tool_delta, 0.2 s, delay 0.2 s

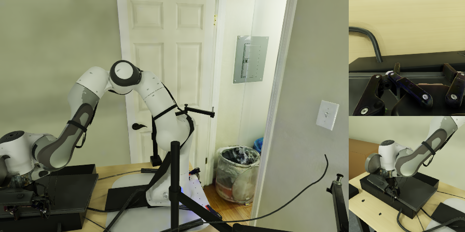R -546 638 598, -5 100 -2, -99 -5 -11, 83. Camera 643, 0 35 94, 100 0 0

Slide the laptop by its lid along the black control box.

R463505504501499501501
